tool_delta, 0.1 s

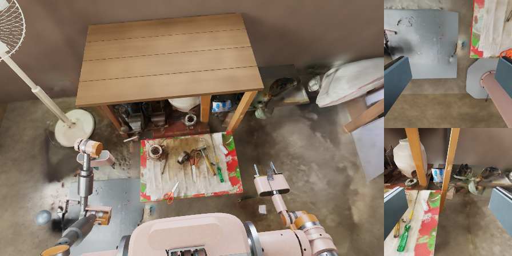R 344 1158 410, -11 34 94, 99 -3 12, 78. L -471 1154 411, 1 100 3, 100 -1 8, 78. Camera 1516, -2 88 48, 100 2 0

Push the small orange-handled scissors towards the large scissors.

R500500500500500500499 L501502504
